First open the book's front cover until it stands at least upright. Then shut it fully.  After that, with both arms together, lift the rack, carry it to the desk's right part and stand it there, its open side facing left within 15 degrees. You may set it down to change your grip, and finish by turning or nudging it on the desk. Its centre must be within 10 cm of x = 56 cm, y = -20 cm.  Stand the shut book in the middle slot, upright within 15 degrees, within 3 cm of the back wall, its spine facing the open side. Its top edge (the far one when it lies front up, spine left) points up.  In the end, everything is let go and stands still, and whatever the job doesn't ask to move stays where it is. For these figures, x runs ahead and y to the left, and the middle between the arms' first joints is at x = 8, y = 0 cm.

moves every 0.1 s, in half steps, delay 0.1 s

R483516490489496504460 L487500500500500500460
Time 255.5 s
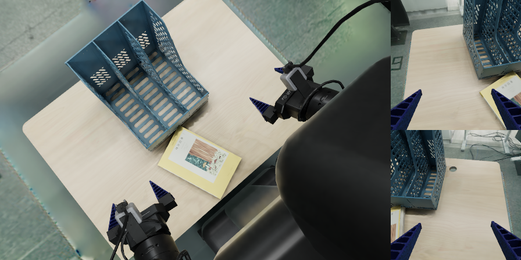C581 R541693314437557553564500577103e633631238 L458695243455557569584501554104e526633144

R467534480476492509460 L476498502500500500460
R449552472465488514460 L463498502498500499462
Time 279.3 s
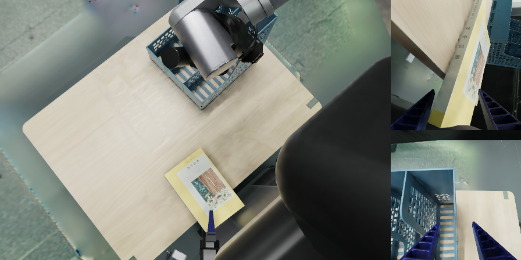C581 R532676337547576544569500428049e555591330 L510744226499538592499407538066e497652160

hold
R497502498
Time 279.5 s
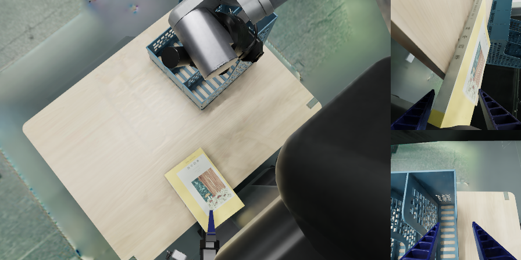C581 R532676337547576544569500428049e554591330 L510744226499538592499408538066e497652160

R497502498
hold
hold
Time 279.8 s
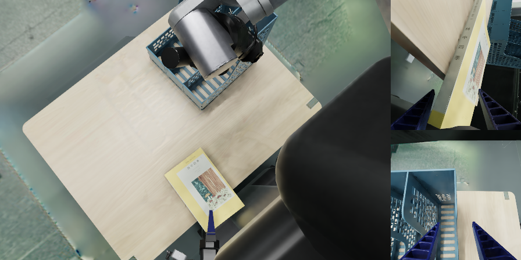C581 R532676337547576544569500428049e554591330 L509744226499538592499408538066e497652160

R497500490496500505500 L500500500503500500460
R495500484490500510500 L500500500503500500460
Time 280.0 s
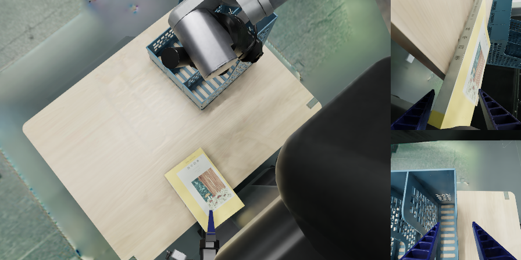C581 R532676335545578543569500428049e556590330 L509743226498537593499407537046e497652160

R495498476486500515500 L501502498500500500460
R494498471484500518500e528462509 L500502500498500499463
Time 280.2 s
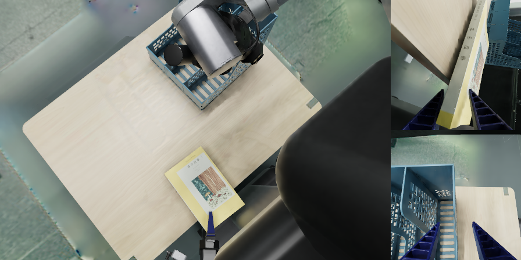C581 R531676333540583538569500428049e559587332 L509743227499537593499407537038e497652160

R492500464480500520500e534460511 L501490498500500500463
R491494468482500521500 L500478497504500501463
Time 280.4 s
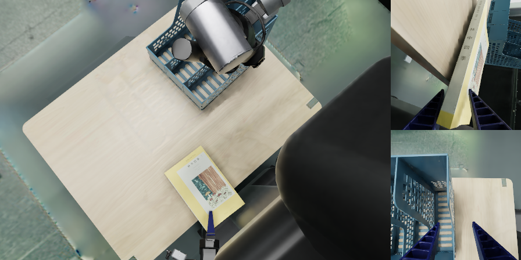C581 R530676330535587534569500428049e562585332 L509742227499537593499407537037e497652159

R492496464480502523500 L500456503514500501464
R491498461478502523500 L498438506523502502467
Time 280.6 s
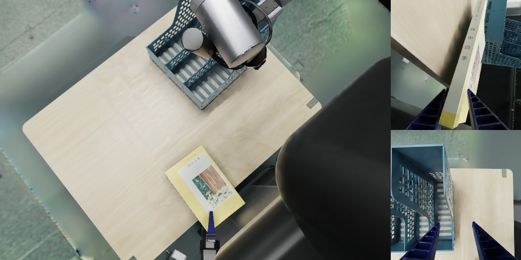C581 R529676326528592528569501427049e567583334 L510738227499533594500406533029e496651158

R493500460478502523500 L498416516528508509472
R491498461479500522500 L500404523531514516478
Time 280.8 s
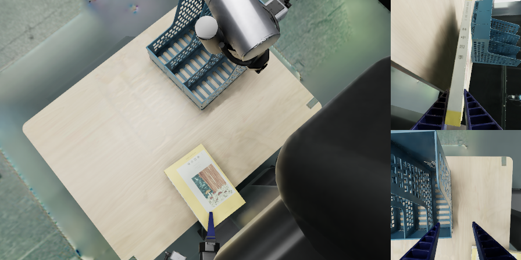C581 R528676322520596520568501427049e572582335 L509730229501524597504403524018e494649156

R493498460479500522500 L496412532531520526484
R491498461478502523500 L489418542532526534484
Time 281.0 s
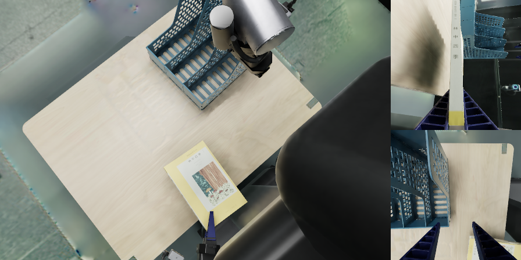C581 R527675318512599512568501427049e578582336 L509722231506515599514402514017e491647154

R493498460478502523500 L477444540529526539484
R491498461480502523500 L472464537525526541490
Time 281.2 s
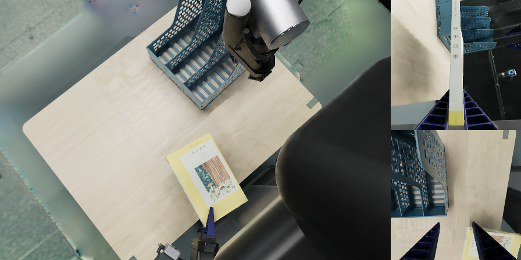C581 R525675313501600503568501426049e586582336 L507716236517506598533406500017e485647155

R493498460479500522500 L471476536523526542490
R494498461478500523500 L469476534523526542490
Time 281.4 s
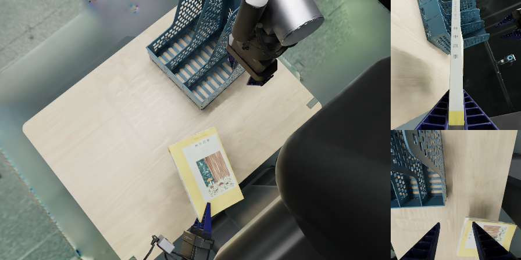C581 R524675310495600497568501427049e590582335 L505714238524503597544410492017e481647157

R493498462478502523500 L472476534525528541490
R493498462479502522500 L470476533525528541490
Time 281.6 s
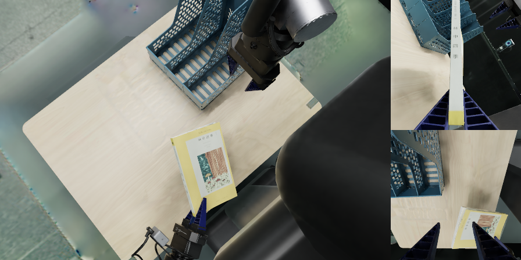C581 R523674306486598489568501426049e596582335 L502713242533500594556419481017e476647160

R493496462479502522500 L469478534525526541490
R494496461479502522500e548516489 L469478532523526542490
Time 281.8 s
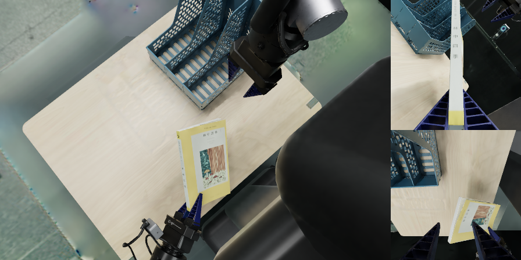C581 R522674301475595479567501426049e602584333 L498711246545499589567434466017e470647164

R493498462479502522500e546518489 L470476533522528541490
R493498462479502522500 L472476534523528540490
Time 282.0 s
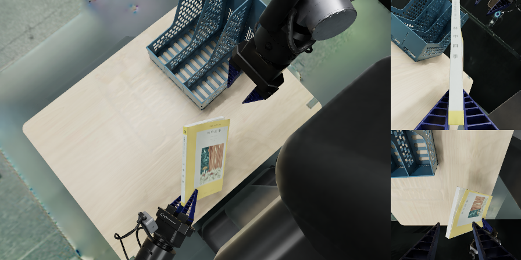C581 R521673298469592474567501426049e605585333 L496710248551501586571444458017e467646167

R494498468480502520500 L474476535525528541490
R496498469482502517500 L472476534523528540490
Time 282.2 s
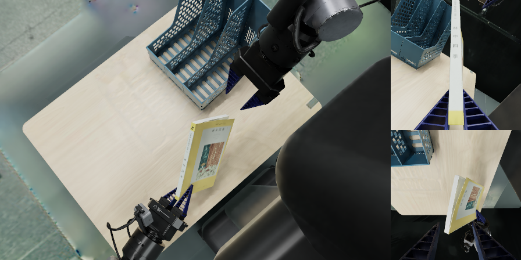C581 R520673294462587467567501426049e608586332 L493708251560502580574460446017e462644170

R496500475485504514500 L470476533523526540490
R497500478485502514500 L473476532521526538490
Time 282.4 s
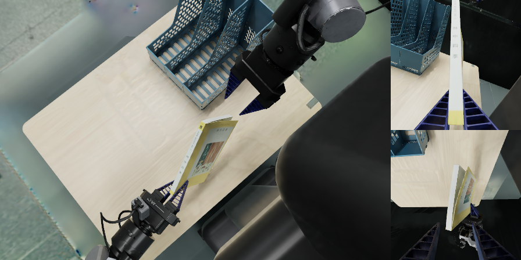C581 R519672291457583463566501425049e611587331 L490706254566506575574476437017e457642173

R499500482489502512500 L480482527516522532490
R497502490491502508500 L484482525515520526490
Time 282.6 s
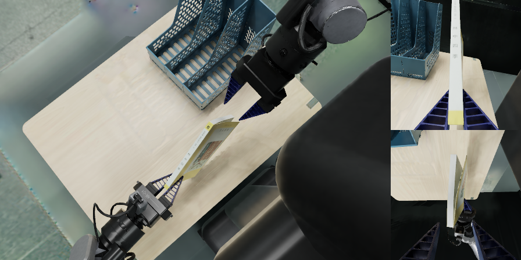C581 R519672289453579460566501425049e612588330 L487705257571512570571489430017e454640176

R500500490494500505500 L491486516512514517490
R498502496495502504500 L492488511507510510490
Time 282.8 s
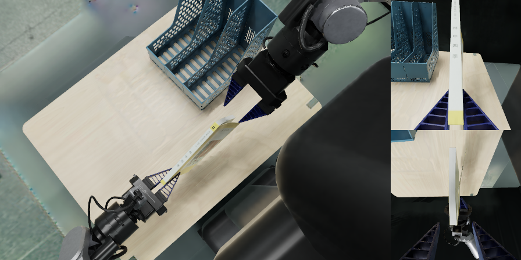C581 R519672288452577457566500425049e613589330 L486704259573514567567498426017e452638177

L498494503502506504490
L502494501
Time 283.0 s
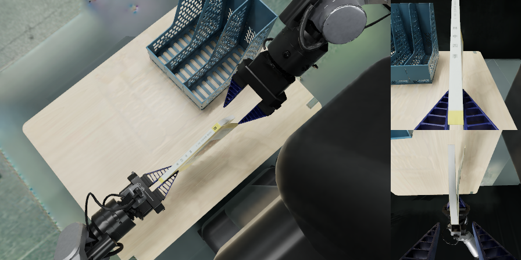C581 R519672287451575457566500425049e613589330 L485703260574516565566500425017e451637178

L504496498
L504496498
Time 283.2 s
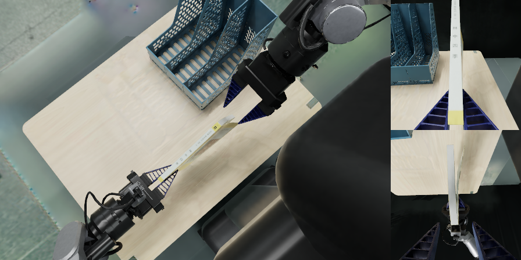C581 R519672287451575457566500425049e613589330 L485703260574516565566500425017e451637178

L504496498
L504496498
hold
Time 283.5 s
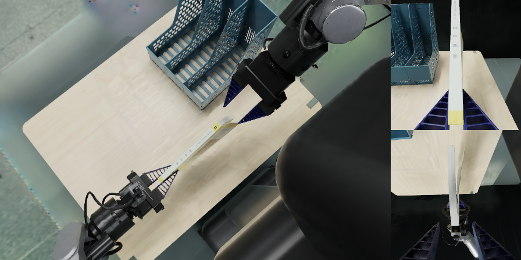C581 R519672288451575457566500425049e613589330 L486703259574515565566500425017e451637178

hold
hold
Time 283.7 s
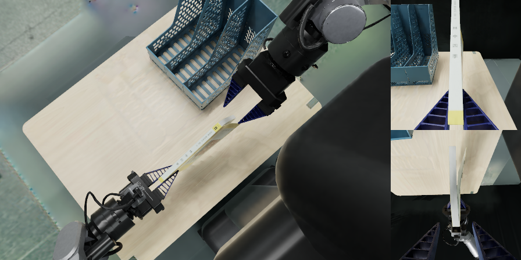C581 R519672288451575457566500425049e613589330 L486703259575515565566499425017e451637178

hold
R490514490
R480530483
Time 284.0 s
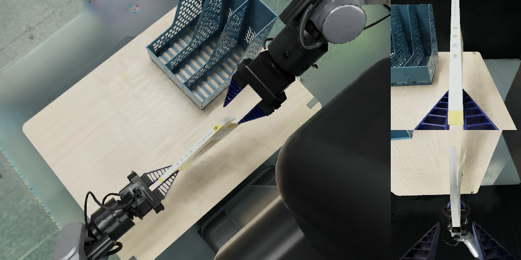C581 R518673287450575457565500424049e612591330 L486703259575515565566499424017e451637178

R474540475
R472544474
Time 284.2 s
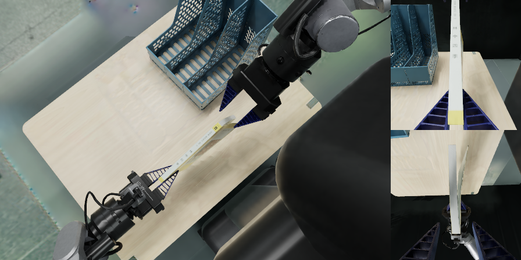C581 R515678285450575457565500424049e609594332 L486703259575515565566499424017e451637178

R475540476
R478534479
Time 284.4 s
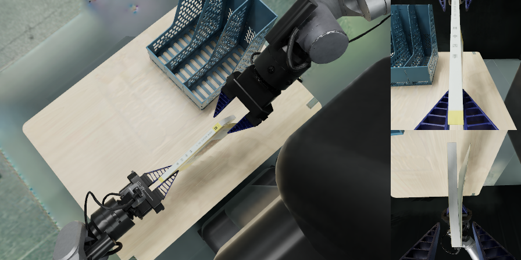C581 R512682282451575457566500425049e605598333 L486703259575515565566499424017e451637178

R484524488
R490516490
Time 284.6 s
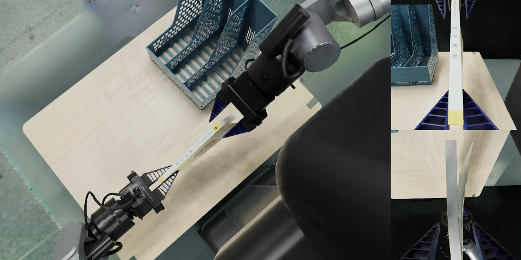C581 R510685280451575457566500425049e602601333 L486703259575515565566499424017e451637178

R494510498
hold
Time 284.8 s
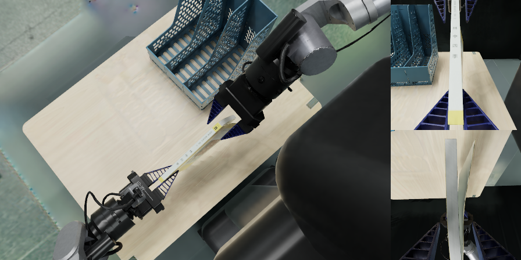C581 R510686280451575457566500425049e601601333 L486703259575515565566499424017e451637178

hold
hold
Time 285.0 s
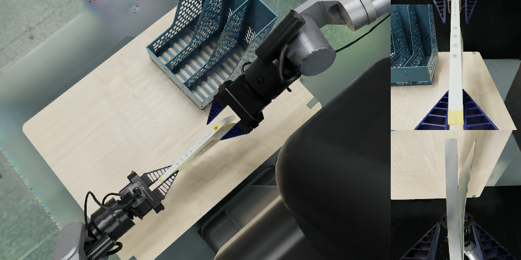C581 R510686280451575457566500425049e601601333 L486703259575515565566499424017e451637178

R500500500500500500460
R500498500500500500460
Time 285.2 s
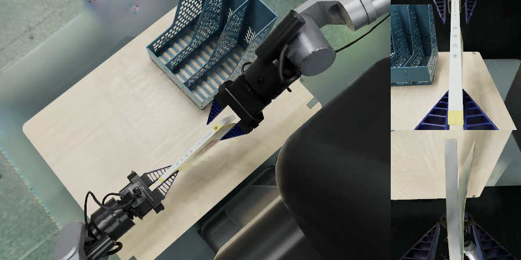C581 R510686280451575457566500425036e601601333 L486703259575515565566499424017e451637178

R500498500500500500464
R500500500500500500482
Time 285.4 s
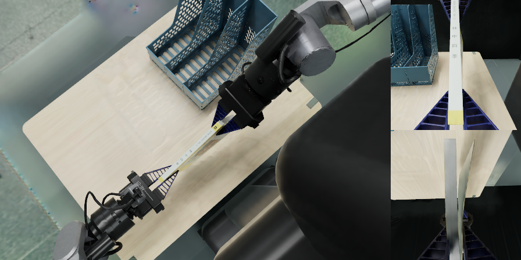C581 R510686280451575457566500425017e601601333 L486703259575515565566499424017e451637178

R500500500502500501483
R500500500500500500483
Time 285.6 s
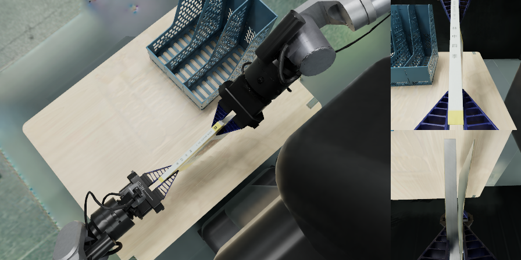C581 R510686280451575457566500424017e601601333 L486703259575515565566499424017e451637178

hold
hold
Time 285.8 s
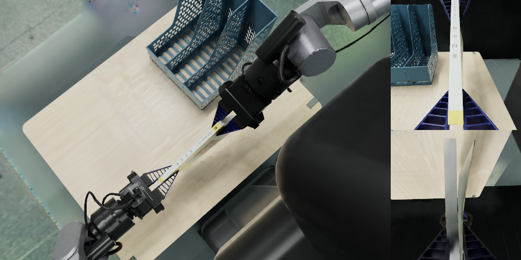C581 R510686280451575457566500425017e601601333 L486703259575515565565499424017e451637178

hold
hold
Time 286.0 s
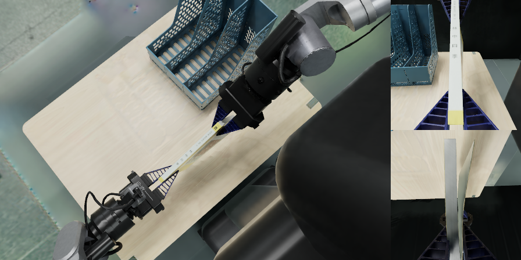C581 R510686280451575457566500425017e601601333 L486703259575515565565499424017e451637178

L486496485496500505540
L473490470492500511540
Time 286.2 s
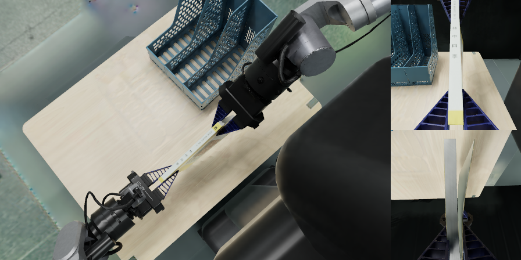C581 R510686280451575457566500425017e601601333 L485702259575516564565500424024e450635177

L459488455485500516536
L458484449484500518516
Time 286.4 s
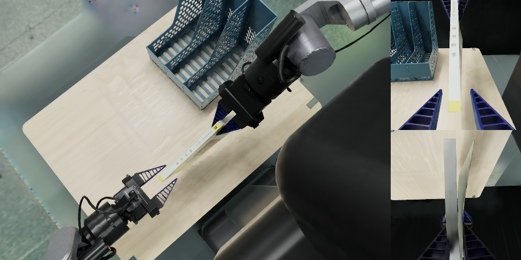C581 R510686280451576457566500425017e601601333 L481701254574523564565499424056e447630173

R505484514503500500490 L463486452487500518500
R507468528504500498490 L471488461489500514500
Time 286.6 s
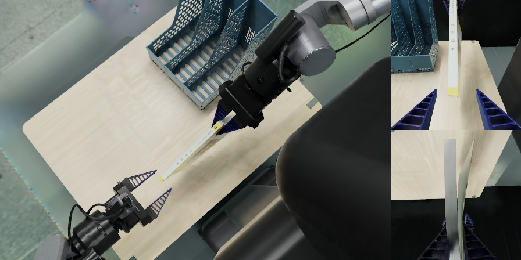C581 R510685281451576457565500424017e602600333 L476699249572531562566500425059e445623169

R487460550509498492490 L480492473490500510500
R468462566512496487490 L484496481492500507500
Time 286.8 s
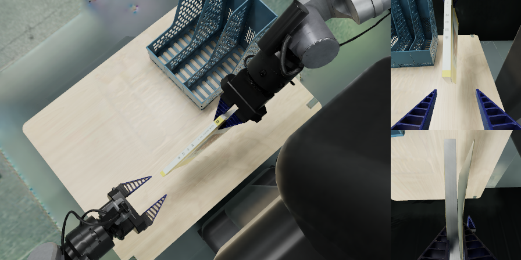C581 R511682285454579459566499425017e601597334 L474698247570536561566500425059e443619167

R447462581517498488490 L493500490
R443464583516498485490 L496504495
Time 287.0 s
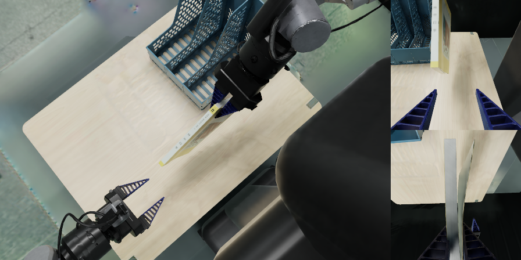C581 R506678293459583463567499425017e596594335 L473697246570537561566500424059e443617166

R442464584516498485490 L498504496
R441464589518498486490 L498506496
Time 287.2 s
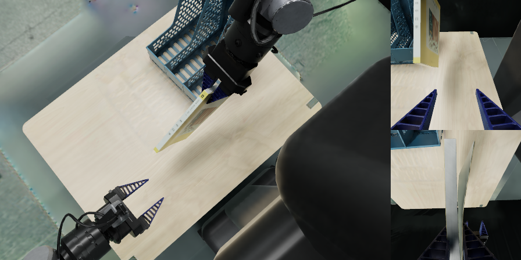C581 R501675302465588467567499426017e590592336 L473697246570537561566500424059e443617166

R441464586518498483490e424496501 L498504496
R442464584518498483490e418498496
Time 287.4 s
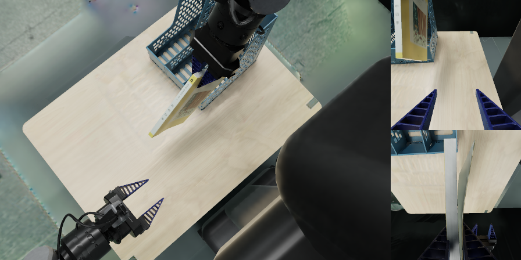C581 R496672311472592473568499427017e582591336 L473697246570537561565500424059e443617166

R443464580515500486490
R449466579515500486490
